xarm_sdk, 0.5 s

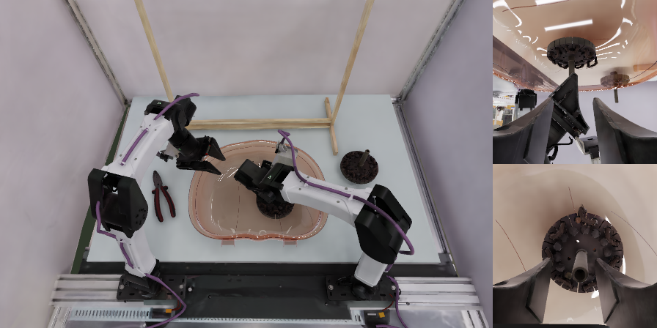R 275 -59 125, 64 -20 -74, -37 -93 -7, 49. L 314 111 199, -8 -40 -91, 98 -21 1, 44. Camera -160 -7 976, 52 3 -85, 1 -100 -4
right.set_servo_cartesian([274.9, -58.9, 124.6, -174.7, -42.0, -25.4])
right.set_gripper_position(480)
left.set_servo_cartesian([314.1, 111.3, 199.0, 179.4, 24.2, 77.4])
left.set_gripper_position(431)

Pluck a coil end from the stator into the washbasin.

right.set_servo_cartesian([276.5, -64.6, 104.1, -178.6, -41.8, -22.5])
right.set_gripper_position(492)
left.set_servo_cartesian([315.2, 111.5, 197.0, 179.8, 24.1, 77.7])
left.set_gripper_position(421)
